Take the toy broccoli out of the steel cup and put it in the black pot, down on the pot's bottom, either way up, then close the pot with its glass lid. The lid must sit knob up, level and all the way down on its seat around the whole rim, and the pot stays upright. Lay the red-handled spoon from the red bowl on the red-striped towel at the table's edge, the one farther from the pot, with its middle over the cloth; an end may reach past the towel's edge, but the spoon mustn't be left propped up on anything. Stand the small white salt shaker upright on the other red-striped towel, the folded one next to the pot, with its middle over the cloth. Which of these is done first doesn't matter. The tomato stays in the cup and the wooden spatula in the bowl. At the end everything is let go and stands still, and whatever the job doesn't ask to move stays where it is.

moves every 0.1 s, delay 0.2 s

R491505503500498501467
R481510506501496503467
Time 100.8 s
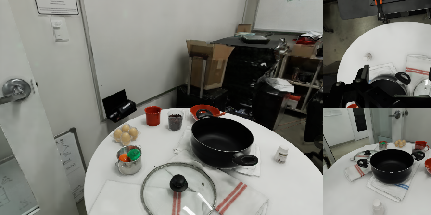C527 R609519341526596507434523429084e688432269

R463520512501493505469
R449529515501489507479
R436537519501486508487
R428541521501485509500
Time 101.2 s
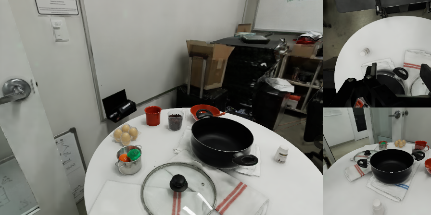C527 R601523344520597510436521426055e685430272

R423542523501484509500
R421541525501484509500
R419540527501483509500
R418540529502483509500
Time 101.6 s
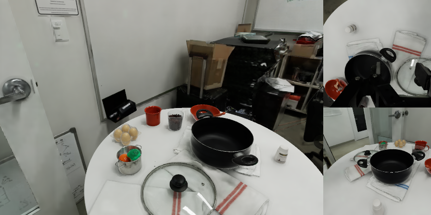C527 R581535349508599513445515418051e673428282

R417540529502483509500
R416541529502483509500
R416542529502483509500
R415542529503483509500
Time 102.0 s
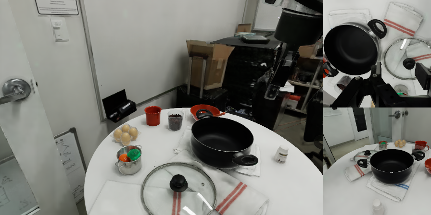C527 R560547356495599515456511411051e656429295

R415543529503483510500
R414543529503483510500
R414544529503483511500
R414545530503483511500
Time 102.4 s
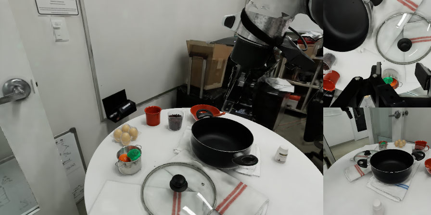C527 R538559362483597515469510405051e639436308

R415546530503483511500
R416547531503483511500
R416548532503483512500
R416549533503483512500
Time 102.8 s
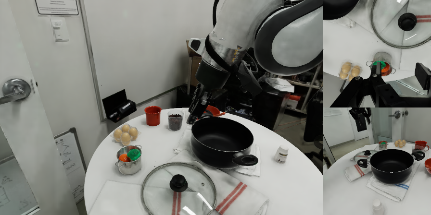C527 R517572368471595514483509402051e624450320

R417551534503483513500
R418552534503483513500
R423551533503485513500
R428550532503486513500
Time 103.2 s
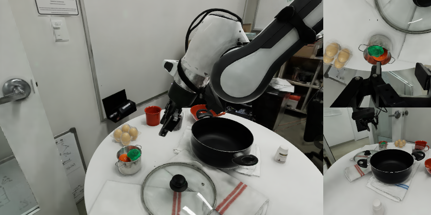C527 R496587374460591509499510400051e613470331

R438543529503488512500
R447537527503490511500
R460527523503493508500
R470518520502495506500
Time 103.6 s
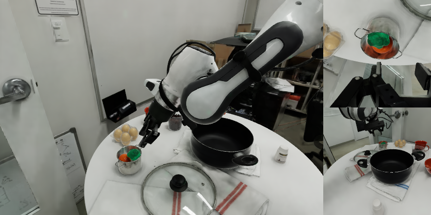C527 R480601379450587505510512401051e607493338

R480508516502496504500
R486501512502497503500
R490497509502498502500
R493496507
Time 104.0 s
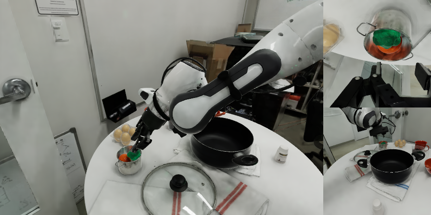C527 R474607382446584504512513402051e605507338

R495496505
R496496503
R497497502
R498499502
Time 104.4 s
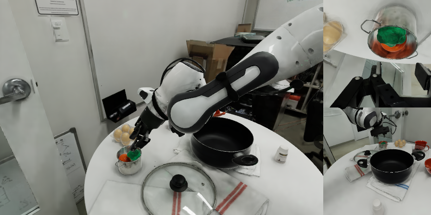C527 R473606384445583505513514402051e605509338

hold
hold
hold
hold
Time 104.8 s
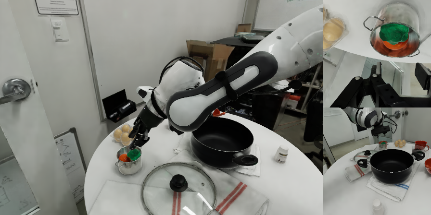C527 R473606384445583505514515402051e605510338

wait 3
R497508501499501502500
R494516503499502505500
R492524504498503507500
R491529506498504510500
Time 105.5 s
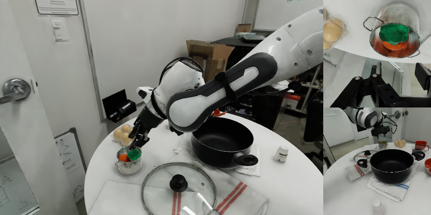C527 R472607384444583504514514402051e605513337

R492527508499504509500
R493523509500504507500
R495518509500503505500
R494513507501502504500
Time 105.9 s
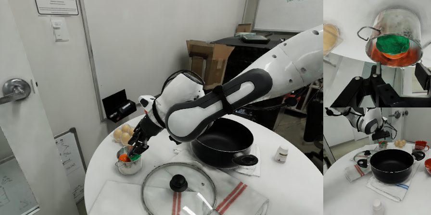C527 R471616384441580503511512401051e605522336

R494512504501502503500
R494512502
R495513500
R495512500
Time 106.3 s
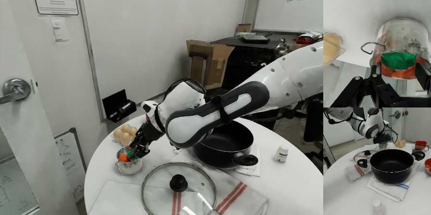C527 R472620387439579505509514401051e605530333

R495508499
R497506498
R498505497
R498504497
